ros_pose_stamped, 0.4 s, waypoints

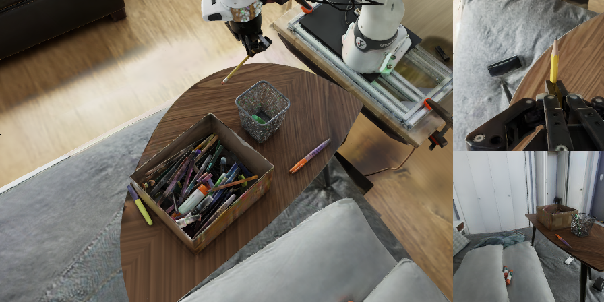R 384 -111 83, -18 6 -98, -9 99 7, 7. Camera 961 436 1075, -31 -34 -89, -75 66 1
pose: {position: {x: 0.3836, y: -0.1112, z: 0.0827}, orientation: {x: 0.049, y: -0.995, z: -0.032, w: 0.087}}
gripper: {position: 0.0070}

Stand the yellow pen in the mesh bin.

pose: {position: {x: 0.3777, y: -0.0434, z: 0.2111}, orientation: {x: -0.087, y: -0.937, z: -0.088, w: 0.326}}
gripper: {position: 0.0000}
